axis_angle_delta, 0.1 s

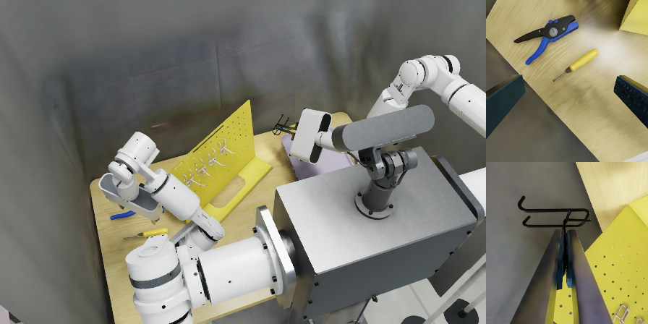R 588 -92 156, 81 37 -45, -58 50 -64, 2. L 401 423 169, 26 0 -96, -65 -74 -18, 94. Camera -319 348 1262, 58 -19 -79, -32 -95 0

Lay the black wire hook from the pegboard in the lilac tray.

right position: 1.2 -4.5 -2.4; rotation: 0.28 0.48 -0.83 16.8; gripper: 0.0
left position: -0.2 0.1 -0.1
